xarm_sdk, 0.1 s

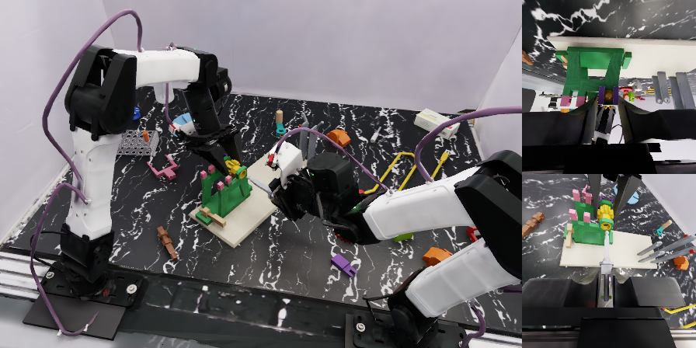R 225 -30 103, 56 74 -36, 83 -51 25, 20. L 295 92 104, -25 -31 -92, 86 -51 -6, 39. Camera -351 -97 716, 71 13 -69, 18 -98 0
right.set_servo_cartesian([224.9, -30.0, 102.6, 145.4, -64.2, 90.2])
right.set_gripper_position(188)
left.set_servo_cartesian([295.2, 92.5, 103.7, -176.1, 23.0, 60.7])
left.set_gripper_position(369)

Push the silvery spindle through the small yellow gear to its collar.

right.set_servo_cartesian([224.9, -30.0, 102.9, 145.3, -64.2, 90.3])
right.set_gripper_position(0)
left.set_servo_cartesian([297.3, 91.8, 104.7, -176.4, 22.8, 60.6])
left.set_gripper_position(0)
